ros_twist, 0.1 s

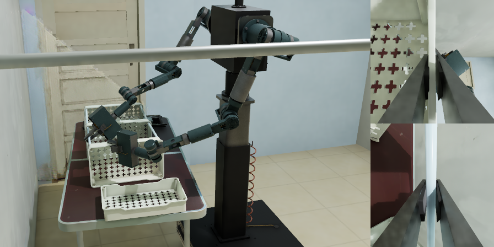R 764 -60 179, 81 19 -55, 56 -1 83, 10. L 670 65 196, 57 -82 -4, 0 -5 100, 6. Base. Camera 840 1883 945, -26 -90 -34, -96 28 0

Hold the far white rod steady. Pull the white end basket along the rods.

right_twist: {linear: {x: 0.000, y: 0.000, z: 0.000}, angular: {x: 0.00, y: 0.00, z: 0.00}}
right_gripper: {position: 0.000}
left_twist: {linear: {x: -0.003, y: 0.002, z: 0.001}, angular: {x: 0.00, y: 0.00, z: 0.00}}
left_gripper: {position: 0.000}
cmd_vel: {linear: {x: 0.000, y: 0.000}, angular: {z: 0.00}}
